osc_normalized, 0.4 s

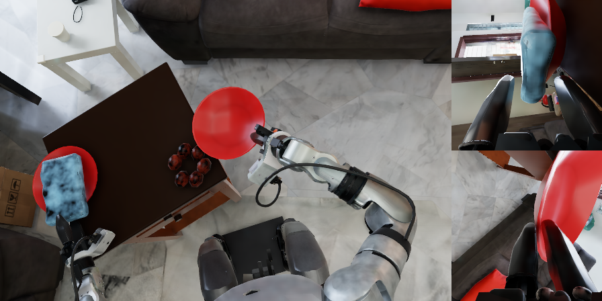R 342 -98 830, 55 34 -76, 49 61 62, 7. L 299 395 806, 97 21 -13, -13 2 -99, 45. Camera 137 -56 1615, 24 4 -97, -30 -95 -12

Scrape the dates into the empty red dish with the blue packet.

[0.026, -0.090, -0.193, -0.130, -0.032, -0.027, 1.00, -0.002, 0.000, 0.004, 0.005, -0.032, 0.005, 1.00]
